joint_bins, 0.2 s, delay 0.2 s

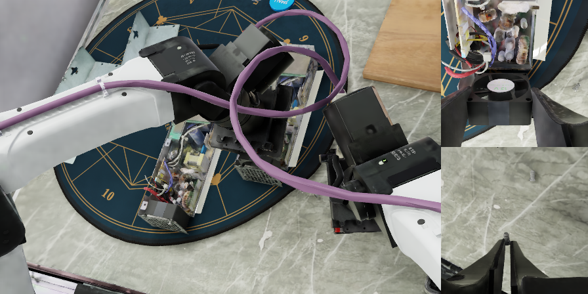R joints 29 78 47 -34 -11 20, 221 -131 73, 28 37 -88, 25 -92 -31, 5. L joints -45 121 101 -55 -14 -36, 324 3 71, 34 -2 -94, -12 -99 -2, 54. Camera 5 -206 701, 42 36 -83, 19 -93 -31

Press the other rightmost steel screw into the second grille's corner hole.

128 128 129 128 128 127 0 128 128 126 130 128 128 122
